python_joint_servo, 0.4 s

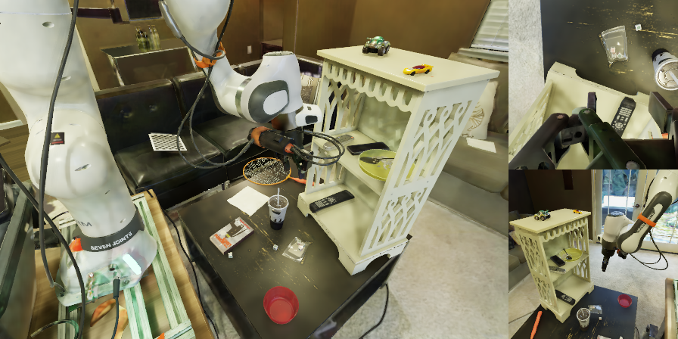R joints 0 5 -4 -146 -14 161 -1, 496 -31 457, 16 -8 -98, -18 98 -11, 52. Camera 83 -496 912, 41 70 -59, 86 -51 -2
arm.servo_j([0.005, 0.081, -0.073, -2.553, -0.250, 2.812, -0.019])
arm.gripper.move(0.052)

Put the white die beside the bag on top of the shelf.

arm.servo_j([0.042, 0.508, -0.076, -2.464, -0.347, 3.134, -0.037])
